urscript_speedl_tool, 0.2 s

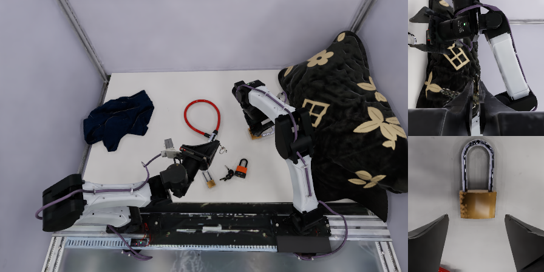R 188 904 563, 46 88 10, 24 -2 -97, 77. L 5 709 377, 44 1 90, 1 -100 1, 7. Camera 965, -4 87 50, 100 4 0

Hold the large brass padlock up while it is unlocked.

speedl(in_tool([-0.001, 0.001, 0.002, 0.00, 0.00, 0.00]), a=5) # right
rq_move(26) # right
speedl(in_tool([0.000, 0.000, 0.000, 0.00, 0.00, 0.00]), a=5) # left
rq_move(255) # left
